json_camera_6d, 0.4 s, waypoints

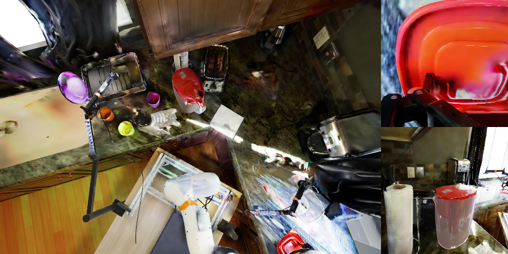R 547 654 1242, -18 -3 98, -81 57 -13, 84. Camera 1354, 1 -20 -98
{"arm": {"position": [0.547, 0.654, 1.242], "rotation": [0.557, 0.822, 0.123, -0.811, 0.570, -0.133], "gripper": 0.084}}

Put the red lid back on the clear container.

{"arm": {"position": [0.546, 0.655, 1.241], "rotation": [0.556, 0.822, 0.122, -0.810, 0.569, -0.141], "gripper": 0.084}}
